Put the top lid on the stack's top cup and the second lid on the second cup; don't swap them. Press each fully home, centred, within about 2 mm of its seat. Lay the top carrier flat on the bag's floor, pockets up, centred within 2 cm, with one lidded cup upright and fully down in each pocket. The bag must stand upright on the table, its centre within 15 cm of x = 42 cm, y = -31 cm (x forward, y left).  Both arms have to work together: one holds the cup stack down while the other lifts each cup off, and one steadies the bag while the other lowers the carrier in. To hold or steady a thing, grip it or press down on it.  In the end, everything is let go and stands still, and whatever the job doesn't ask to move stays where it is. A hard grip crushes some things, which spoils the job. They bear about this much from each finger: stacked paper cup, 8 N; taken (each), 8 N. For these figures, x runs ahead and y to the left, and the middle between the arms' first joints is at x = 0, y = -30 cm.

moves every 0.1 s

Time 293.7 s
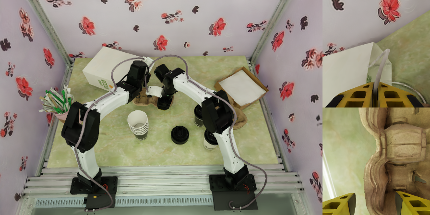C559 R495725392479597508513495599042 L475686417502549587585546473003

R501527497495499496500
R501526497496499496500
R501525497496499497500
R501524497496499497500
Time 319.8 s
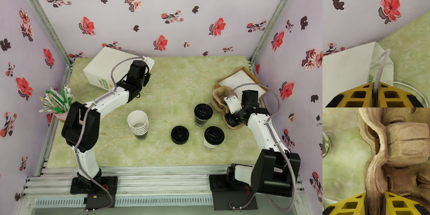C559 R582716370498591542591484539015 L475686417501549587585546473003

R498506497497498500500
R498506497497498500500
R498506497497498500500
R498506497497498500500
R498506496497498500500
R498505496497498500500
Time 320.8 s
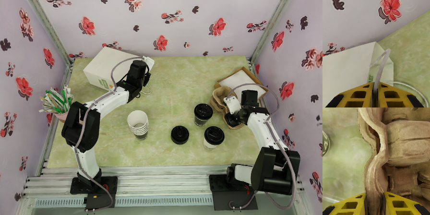C559 R582717370498592540590484541015 L475686417501549587585546473003

R498501497
R498501497
R499501497
R499500498
R500500498
hold
R499500498500499500500
R497500497500497500500
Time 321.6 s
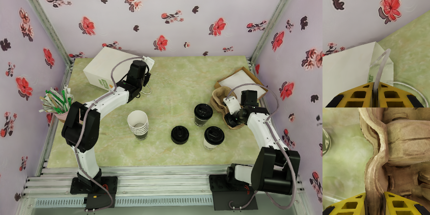C559 R582718369498592539590484541015 L475686417501549587585546473003

R497499497
R497498497
R498497499
R499495502503499501500
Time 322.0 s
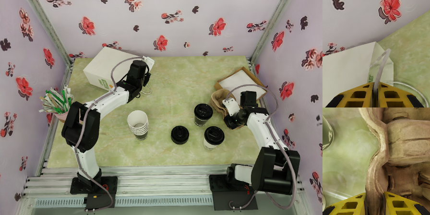C559 R581719367497593536589486544015 L475686417501549587585546473003

R499495502502500501500
R500496501501500501500
R500495502500500501500
R500495503499500500500
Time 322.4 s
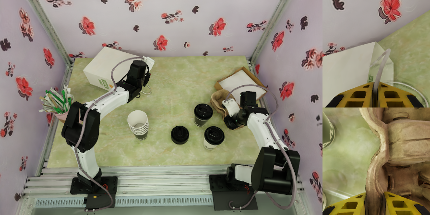C559 R581719366497594535589486544015 L475686417501549587585546473003

R500495504
R500494506499500500500
R501493508499501500500
R501493508498501500500
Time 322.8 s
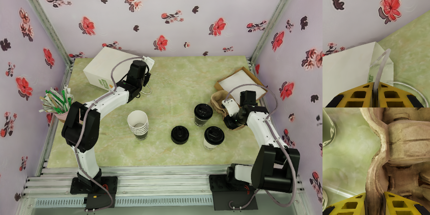C559 R581720366497595532588488545015 L475686417501549587585546473003

R501493508
R501493509499500499500
R501493510
R501492511
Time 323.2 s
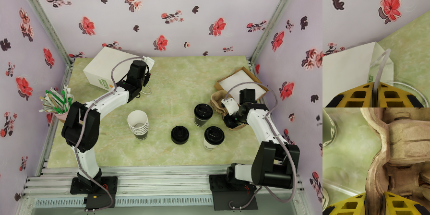C559 R580720367496595530588489546015 L475686417501549587585546473003

R501492510
R502491509
R502491509
R503491509
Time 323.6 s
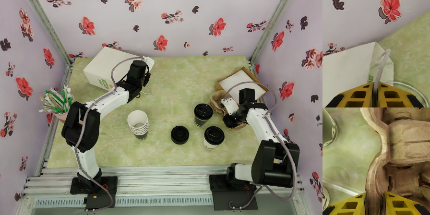C559 R580720367496596529588490546015 L475686417501549587585546473003

R503492509
R503492509503501499500
R502494507
R502496505
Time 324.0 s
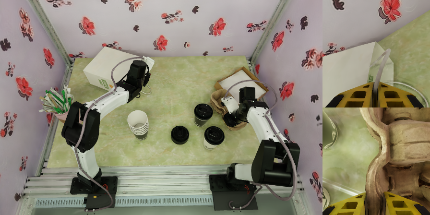C559 R580719368496596529588490546015 L475686417501549587585546473003

R502498504
R501498503
R501498503
R501499503
R501499503
R501499503
R501499503
R501499502
R501499502
R501499502
R501499502
hold
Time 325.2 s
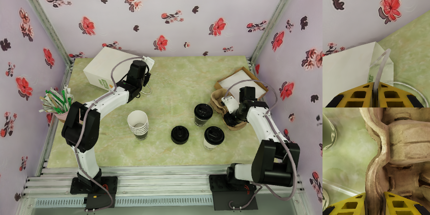C559 R580718368496595530588489546015 L475686417501549587585546473003

hold
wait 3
R500501501
R500501503501500500500
R500503503
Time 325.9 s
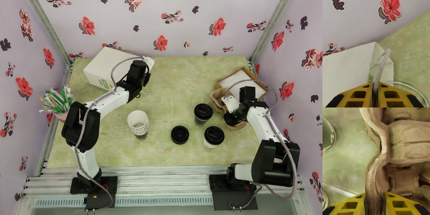C559 R580718369497595531588488546015 L475686417501549587585546473003

R500506502
R500508500
R500511499
R500513496
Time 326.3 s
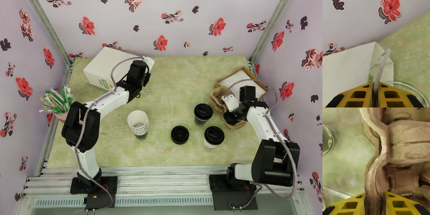C559 R581718371497594534588487545015 L475686417501549587585546473003

R500515494497500500500
R500517491496500500500
R499519489495500501500
R499518489495500501500
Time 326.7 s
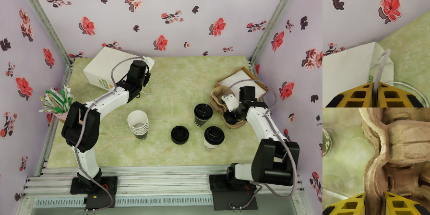C559 R581718372497594535588486545015 L475686417501549587585546473003

R498517489495500501500
R498516488494500501500
R498516488494500501500
R498516488494500501500
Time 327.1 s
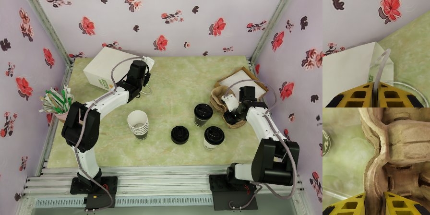C559 R581718372498594535588485545015 L475686417501549587585546473003

R498516487494500501500
R498515488494500501500
R498514488494500501500
R498512488494500501500
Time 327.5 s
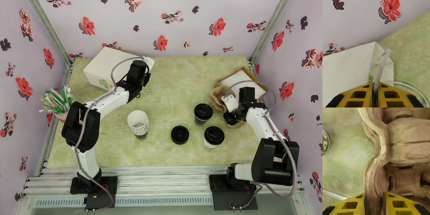C559 R581719372498594535588485545015 L475686417501549587585546473003

R498511489494500501500
R498511489494500501500
R498510489494500501500
R499508490495500501500
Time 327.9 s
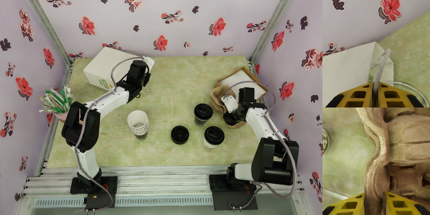C559 R581720371498594535588486545015 L475686417501549587585546473003

R499508490495500501500
R498507490495500501500
R498506492496500501500
R498506492496500501500
R499506492496500501500
R499506492496500501500
R498506492496500501500
R498506492496500501500
R498506492496500501500
R499506492496500501500
R498506492496500501500
R498506492496500501500
R498505492496500501500
R499504494497500500500
R500503495
R501501496498500500500
R502500497
R501500497499500500514
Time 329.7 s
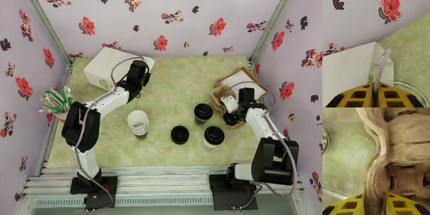C559 R581721371498594534588486545017 L475686417501549587585546473003

R500500497499500500512
R500498498499500500508
R501492503
R501490505503500499500
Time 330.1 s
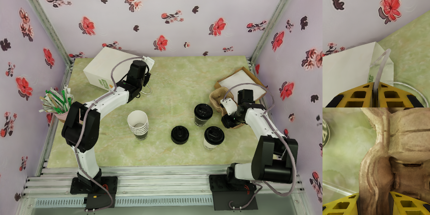C559 R581724369497595530588488546028 L475686417501549587585546473003

R501490505503500499500
R501490505503500499500
R501490506503500499500
R501486501501500499500
R500484496499500500500
